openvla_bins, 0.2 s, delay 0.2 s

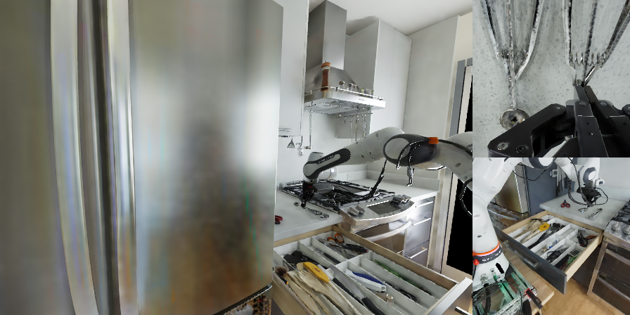R 425 300 1091, -14 95 28, -89 0 -46, 3. Camera 450, 2 -100 -9

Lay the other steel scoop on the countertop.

128 133 130 129 129 128 0
